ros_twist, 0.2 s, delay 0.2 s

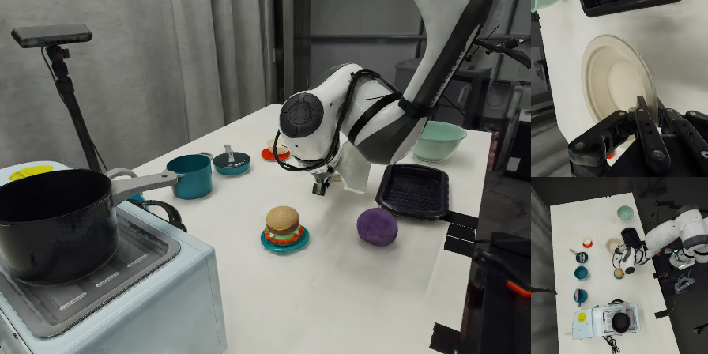R 546 -182 66, 14 -74 -66, -8 66 -75, 14. Camera 275 499 441, 49 -74 -46, -84 -54 -4

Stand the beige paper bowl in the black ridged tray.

twist: {linear: {x: -0.205, y: -0.116, z: 0.008}, angular: {x: 0.12, y: 0.00, z: -0.22}}
gripper: {position: 0.013}
